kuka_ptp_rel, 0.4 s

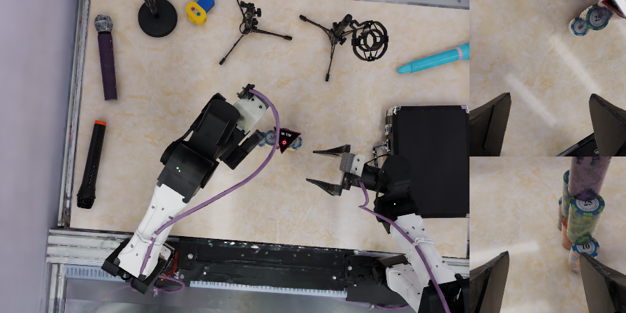R joints 15 77 31 25 -63 -18, 265 -82 145, 17 97 -16, 98 -18 -3, 66. L joints -27 95 115 -77 5 11, 317 140 293, 43 -32 -85, -63 -78 -2, 78. Camera 217 116 1281, 5 0 -100, 7 -100 0

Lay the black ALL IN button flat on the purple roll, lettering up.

L: PTP_REL {A1 0.09, A2 0.39, A3 0.74, A4 -0.56, A5 0.06, A6 -0.04}
L: GRIP(77.9)
